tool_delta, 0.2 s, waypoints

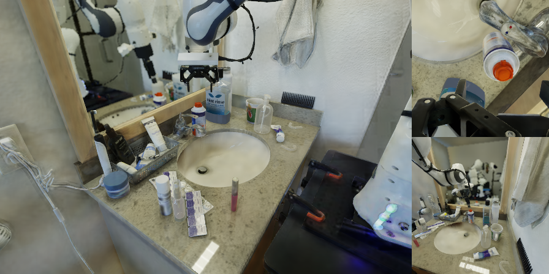R -27 280 848, 2 99 16, -100 1 7, 88. Camera 489, -1 50 86, 100 1 0

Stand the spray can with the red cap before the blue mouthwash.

R493507505500498502500
